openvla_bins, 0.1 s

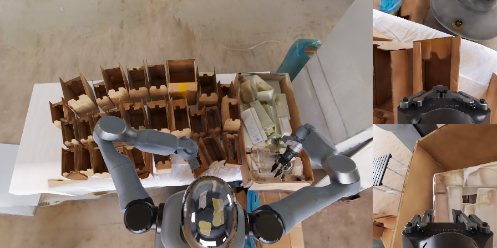R 497 281 1270, -38 81 46, -14 -54 83, 38. L 37 195 1304, 11 27 96, -91 41 -1, 0. Camera 1440, 0 -39 -92

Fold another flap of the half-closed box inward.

127 128 129 125 127 127 89 133 128 129 130 136 125 0
